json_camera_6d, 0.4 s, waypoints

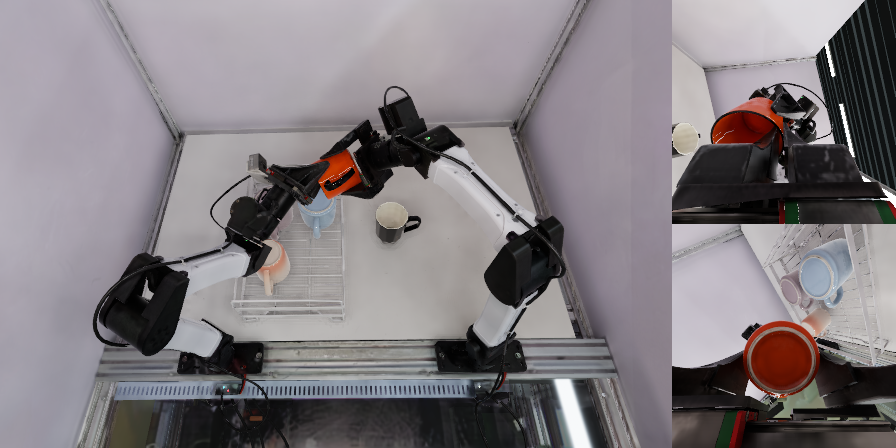R 4 -112 824, -68 7 73, 47 80 37, 87. L -28 -122 792, 58 -81 9, -26 -29 -92, 5. Camera 953, -4 -51 -86
{"right": {"position": [0.004, -0.112, 0.824], "rotation": [0.555, -0.600, 0.577, 0.474, 0.797, 0.374], "gripper": 0.087}, "left": {"position": [-0.028, -0.122, 0.792], "rotation": [-0.773, -0.508, 0.379, -0.260, -0.291, -0.921], "gripper": 0.005}}

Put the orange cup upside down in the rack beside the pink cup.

{"right": {"position": [0.002, -0.113, 0.827], "rotation": [0.559, -0.597, 0.576, 0.471, 0.800, 0.372], "gripper": 0.048}, "left": {"position": [-0.028, -0.122, 0.792], "rotation": [-0.773, -0.510, 0.377, -0.258, -0.291, -0.921], "gripper": 0.000}}
